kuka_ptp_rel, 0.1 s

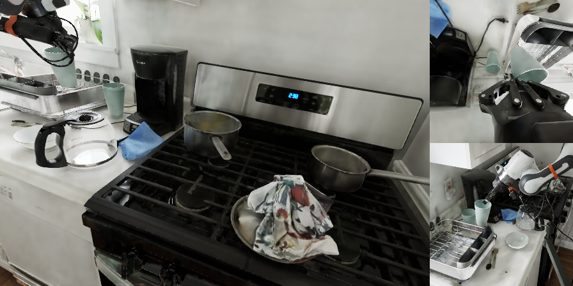R joints 23 3 1 -121 -1 163 9, 637 290 270, 56 26 -78, -31 94 9, 5. Camera 134 -545 408, 80 38 -46, 47 -87 11

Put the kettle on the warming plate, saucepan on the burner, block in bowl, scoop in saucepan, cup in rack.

PTP_REL {A1 0.67, A2 0.58, A3 -0.02, A4 0.71, A5 -1.08, A6 -0.17, A7 1.52}
GRIP(0.1)
